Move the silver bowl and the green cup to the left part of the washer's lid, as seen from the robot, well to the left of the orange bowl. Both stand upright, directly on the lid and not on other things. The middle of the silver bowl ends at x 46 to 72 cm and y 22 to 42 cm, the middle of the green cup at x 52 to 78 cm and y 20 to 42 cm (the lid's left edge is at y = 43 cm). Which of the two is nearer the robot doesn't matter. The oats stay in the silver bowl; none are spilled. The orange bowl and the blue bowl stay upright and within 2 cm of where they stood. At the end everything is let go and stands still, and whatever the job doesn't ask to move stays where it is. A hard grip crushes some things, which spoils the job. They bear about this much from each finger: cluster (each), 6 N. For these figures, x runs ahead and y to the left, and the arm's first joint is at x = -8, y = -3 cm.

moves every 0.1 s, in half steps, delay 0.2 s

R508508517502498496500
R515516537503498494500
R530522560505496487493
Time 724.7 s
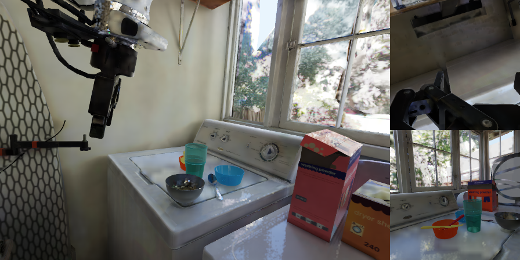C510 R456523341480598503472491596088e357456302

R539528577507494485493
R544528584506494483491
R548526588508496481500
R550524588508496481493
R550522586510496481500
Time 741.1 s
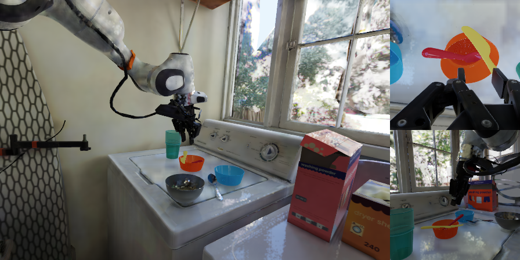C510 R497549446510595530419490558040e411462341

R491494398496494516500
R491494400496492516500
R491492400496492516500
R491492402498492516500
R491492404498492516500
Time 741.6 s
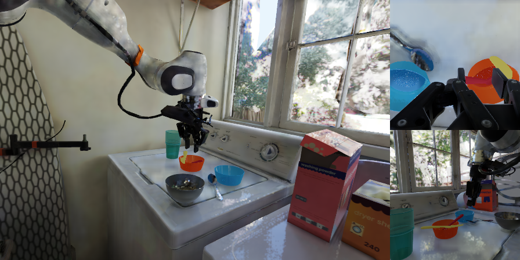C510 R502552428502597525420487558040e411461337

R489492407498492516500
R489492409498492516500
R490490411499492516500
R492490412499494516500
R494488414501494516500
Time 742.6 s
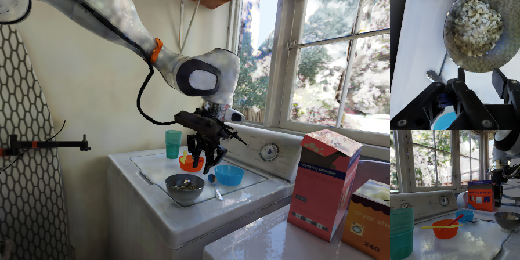C510 R509558392487598515422480559040e414461331

R497484464505494510500
R498484476505494510500
R498484480505494508500
R497484484505494508500
R497484486505494508500
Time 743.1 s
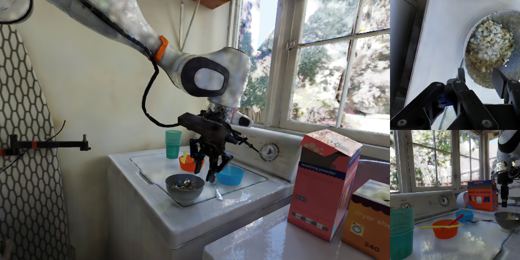C510 R511559384483598514422478559040e415461330

R497482486505494508500
R497482486507494505500
R497482488507492505500
R495482488505492506500
R495480490505494506500
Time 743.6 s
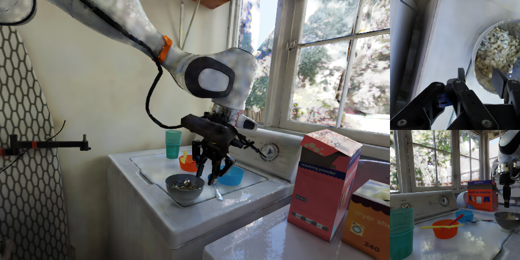C510 R512560380482597513422477559040e416461329

R494480497505494506500
R494480501505494506500
R492480505506494503500
R492478505506494503500
R490478505506494503500
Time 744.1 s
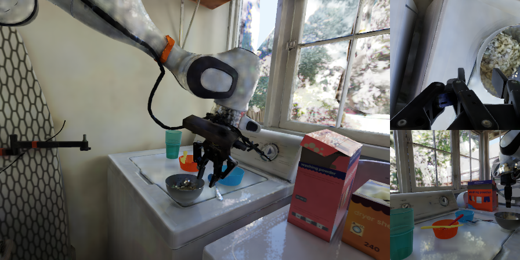C510 R512560378480597513423476559040e417462329

R490478505506494503500
R493480507506496503500
R493484507504498502500
R493490507
R492494505
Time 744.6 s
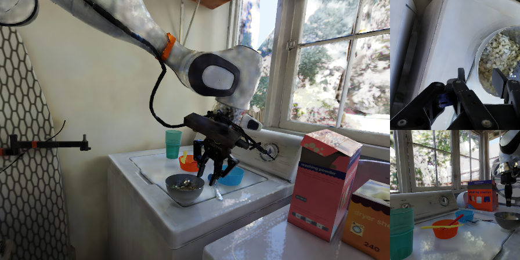C510 R512558379479597514422475557040e417462329

R492498503
R494498501
R496498496
R496500496
R496502496
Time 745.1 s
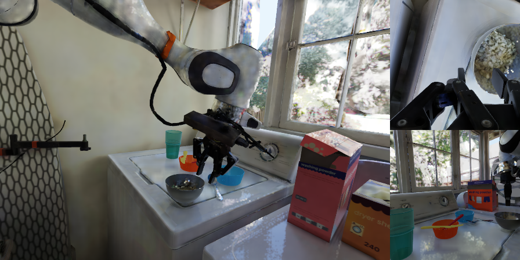C510 R512558380479597515421474556040e417462329

R496502498
R496504498
R496504498
hold
hold
hold
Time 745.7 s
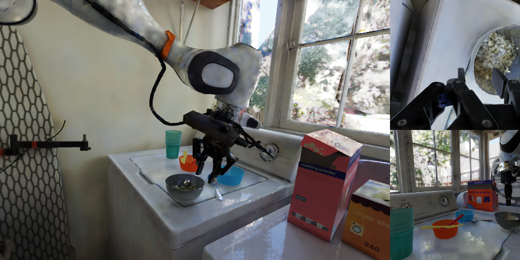C510 R511558379479597515422474556040e417461329

hold
R504500502
R504500502
R504500502
R500518504
R497534506
R493556509
R489570511
R489568513
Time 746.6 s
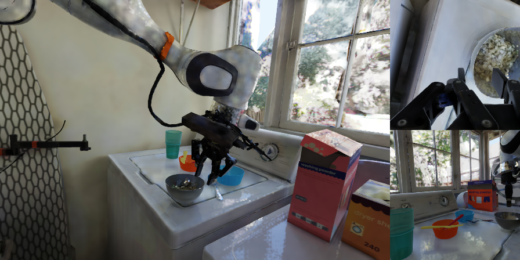C510 R510560379479597515422474556040e416461329

R493562515
R499544514502498500460
R503530512502498500460
R507518509502498500463
R509512509502498500473
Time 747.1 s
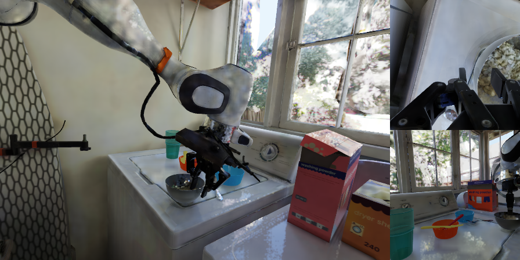C510 R507569380478597514422474557033e417462329

R509510509502498498482
R509510509502498498492
R509510509
R509512509
R509498507
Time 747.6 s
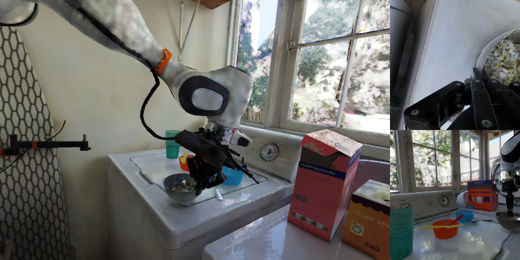C510 R507570380479597515422474557004e417462329

R507486505
R507458505
R507430505
R504402504
R498386500
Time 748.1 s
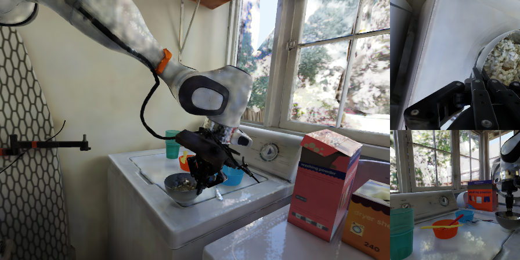C510 R508568381480597515421475556004e416461329

R496408498
R496438496
R495468494499502506497
R495486494497502506497
R497490494497502506497
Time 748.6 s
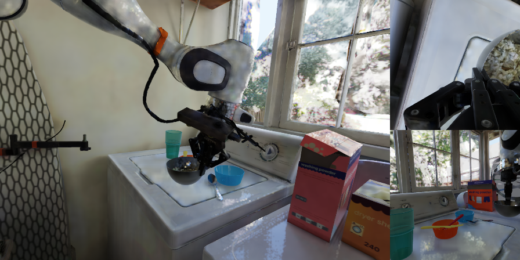C510 R509555382481597516420476555004e413459328

R498490496497502506497
R502490496
R504492500
R504496502
R504502502
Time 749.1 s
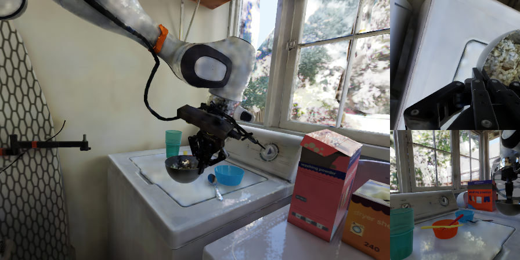C510 R508554381479597515421474555004e413460328

R502504502
R502504500
hold
hold
R500498496
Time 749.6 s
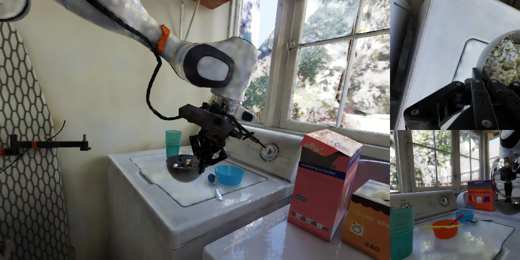C510 R508554381478596515421473556004e414460328

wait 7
R488500517
R477500536
R463502560500498500497
R455504577
R449506583502496498497
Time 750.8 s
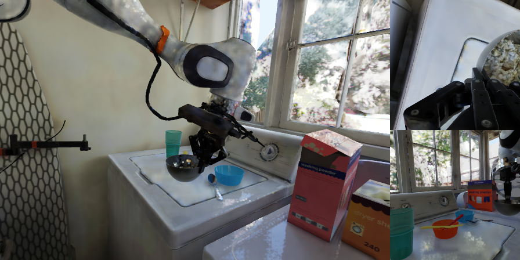C510 R507554385478597514421474555004e414460329

R449508583
R451512581502498498497
R453514581502498496497
R455514581
R457516582504498496497
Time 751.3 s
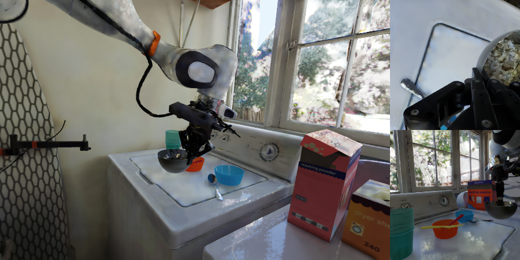C510 R497554401476596513419473553004e412460333

R457518582504498496497
R459520582504496496497
R460520584
R462522586502498496497
R464522586502498496497
